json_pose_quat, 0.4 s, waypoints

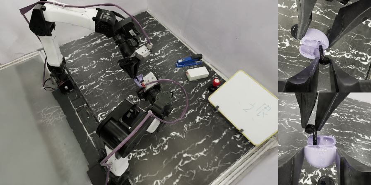R 292 -50 167, 3 100 4, 97 -4 26, 50. L 276 -15 193, 8 -69 -72, -95 -27 16, 16. Camera 13 -445 831, 30 45 -84, 83 -56 0
{"right": {"position": [0.292, -0.050, 0.167], "rotation": [0.431, -0.430, -0.544, -0.577], "gripper": 0.050}, "left": {"position": [0.276, -0.015, 0.193], "rotation": [0.283, 0.756, -0.535, 0.250], "gripper": 0.016}}

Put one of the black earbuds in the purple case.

{"right": {"position": [0.291, -0.050, 0.166], "rotation": [0.432, -0.433, -0.543, -0.576], "gripper": 0.007}, "left": {"position": [0.279, -0.019, 0.191], "rotation": [0.281, 0.757, -0.536, 0.247], "gripper": 0.000}}
